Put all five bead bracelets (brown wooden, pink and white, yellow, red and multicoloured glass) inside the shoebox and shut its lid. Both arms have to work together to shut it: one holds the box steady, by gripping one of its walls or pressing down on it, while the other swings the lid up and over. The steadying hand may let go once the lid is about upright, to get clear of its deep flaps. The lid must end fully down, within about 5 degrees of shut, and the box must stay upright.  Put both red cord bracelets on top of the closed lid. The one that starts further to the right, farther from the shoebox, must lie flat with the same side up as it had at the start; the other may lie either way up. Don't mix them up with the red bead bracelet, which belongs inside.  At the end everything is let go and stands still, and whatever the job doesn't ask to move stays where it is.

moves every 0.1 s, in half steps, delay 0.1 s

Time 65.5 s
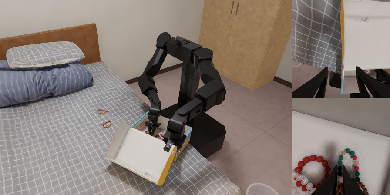C535 R508770519486586450404500527014e492712613 L535719446499600507413495550050e592653494

R504504498
R504506498
R503506499
R503504499
R503502499
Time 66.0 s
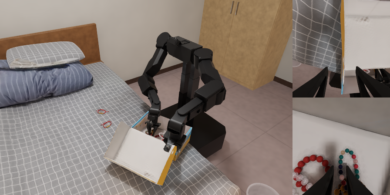C535 R508770519486586451404500527022e493712613 L535719446499600507413495550050e592653494

hold
hold
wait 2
R502482501
R502464501
R507416514497496501500
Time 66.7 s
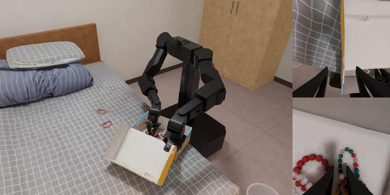C535 R508770519486587453404501529022e492711613 L535719446499600507413495550050e592653494

R510376528495490504500
R500376532488464507500 Le492480502
R499402533491444506500 Le490478500
R494436544498442503500 L506494492496502495500
R491446542497444505500 L494494501
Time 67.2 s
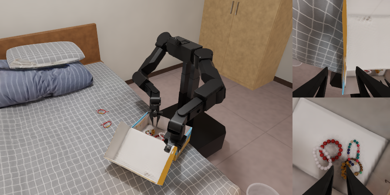C535 R514752527501587452400502502022e480705619 L536720446500600507413497550050e591651494

R492450540497444505524
R492456540497442505524
R489462541496444507514e454454529 L498508499499500502490e489484502
R488466543497446508500e462456525 L499516497500500500490e484486502
R493470546499446504500 L507530497497502493495
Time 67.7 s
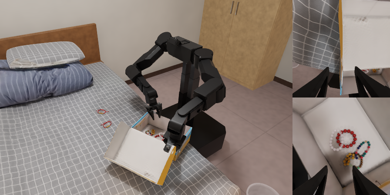C535 R518744538526588459414502449044e468695626 L535720446497600508413493550042e591650494

R489470545498446506500 L501540498
R485490555500448507500 L502550504
R483512564501450506500 L507556504
R479550549501476506500 L505550503
R471576529502500508500 L503544502
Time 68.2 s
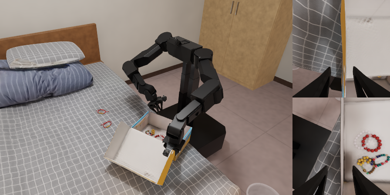C535 R524743551543587475449501414044e464688628 L535728445499600506414496551039e588652494

R479568520502504504500 L502534504
R487558520e509536518 L502526504
R480526508e503518514 L501514503
R480508501 L501510503
R480500501 L499508504
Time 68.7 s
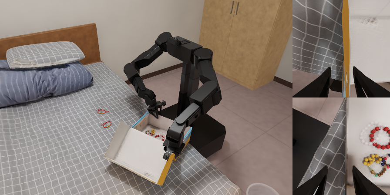C535 R523754554542588476450501414044e465694630 L535733445499600506414496550039e586655494

R480500501 L499508504
R480498501 L499508504
R482500502 L501506503
R487500501 L501504503
R494498498
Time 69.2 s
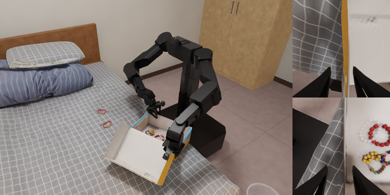C535 R521754555541588476449500414044e465694631 L535734446499600507414496550039e586655494

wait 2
R495500497500500500495 L499502502500500500495
R495500494500500500495 L499502502500500500495
R493498493500502500492 L499500502502502501492
R497496493500500500492 L499500502500500500492
R501494496499500502492 L502492501496500502492
